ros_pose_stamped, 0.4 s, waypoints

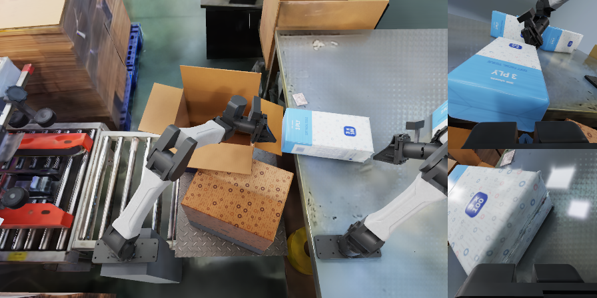R 301 -526 348, 49 61 -62, 40 -79 -46, 0. L 377 -150 357, -17 -97 -19, -96 12 26, 0. Camera -122 46 1212, 48 -1 -88, -2 -100 0
right_pose: {position: {x: 0.3012, y: -0.5258, z: 0.3479}, orientation: {x: -0.893, y: -0.121, z: -0.313, w: 0.300}}
right_gripper: {position: 0.0000}
left_pose: {position: {x: 0.3772, y: -0.1500, z: 0.3572}, orientation: {x: 0.571, y: -0.519, z: 0.339, w: 0.538}}
left_gripper: {position: 0.0000}

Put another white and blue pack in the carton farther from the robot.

right_pose: {position: {x: 0.3188, y: -0.5143, z: 0.3538}, orientation: {x: -0.877, y: -0.123, z: -0.346, w: 0.310}}
left_pose: {position: {x: 0.3795, y: -0.1569, z: 0.3534}, orientation: {x: 0.580, y: -0.515, z: 0.345, w: 0.529}}
